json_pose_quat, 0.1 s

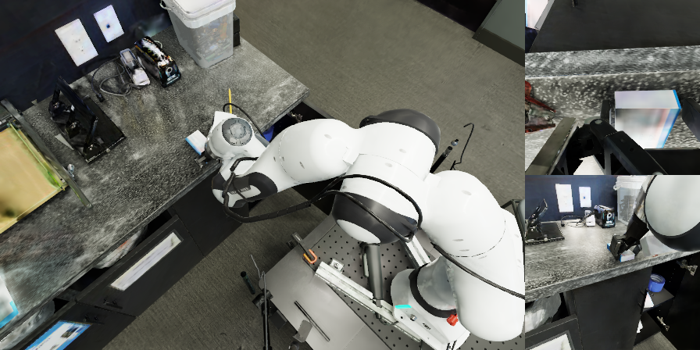R 709 197 394, 46 3 -89, -6 100 0, 69. Camera 173 422 1334, 35 -29 -89, -64 -77 0
{"arm": {"position": [0.709, 0.197, 0.394], "rotation": [0.240, -0.028, 0.970, 0.008], "gripper": 0.069}}

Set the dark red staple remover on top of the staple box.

{"arm": {"position": [0.700, 0.197, 0.408], "rotation": [0.243, -0.033, 0.970, 0.006], "gripper": 0.072}}
